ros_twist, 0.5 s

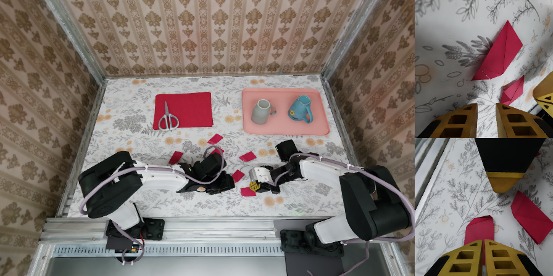R 173 -107 37, -19 73 -66, 97 25 0, 0. L 172 -21 25, 12 -62 -77, 14 -76 63, 14. Camera -93 20 851, 49 6 -87, 8 -100 -2

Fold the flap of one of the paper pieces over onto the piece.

right_twist: {linear: {x: 0.000, y: 0.001, z: 0.001}, angular: {x: 0.00, y: 0.00, z: 0.00}}
right_gripper: {position: 0.000}
left_twist: {linear: {x: 0.000, y: 0.001, z: -0.001}, angular: {x: 0.01, y: 0.00, z: 0.00}}
left_gripper: {position: 0.015}
